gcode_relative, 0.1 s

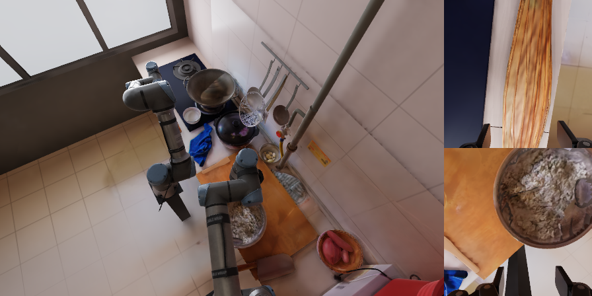R 287 54 381, -10 6 -99, -70 -71 3, 56. L 276 998 61, 0 -1 -100, -99 -12 1, 72. Camera 58 -215 1419, 25 40 -88, 85 -52 0

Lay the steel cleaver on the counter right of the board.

T1 G91 G1 X0.0 Y0.0 Z0.0 A0.0 B0.0 C0.0 S56.3
T2 G91 G1 X0.5 Y-6.5 Z4.2 A0.0 B0.0 C3.9 S63.6
